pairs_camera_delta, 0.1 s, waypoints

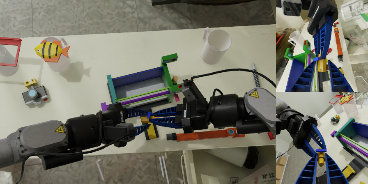R 48 77 956, -95 10 28, 17 -59 79, 17. L 20 80 959, 86 -14 49, 12 99 7, 29. Camera 1125, 0 -28 -96

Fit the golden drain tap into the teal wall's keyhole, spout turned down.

R: position x=+0 y=+0 z=+0 rotation rx=+0.0 ry=-0.2 rz=+0.0 grip=-15 | L: position x=+4 y=+2 z=-1 rotation rx=-0.1 ry=+0.6 rz=+0.1 grip=-25
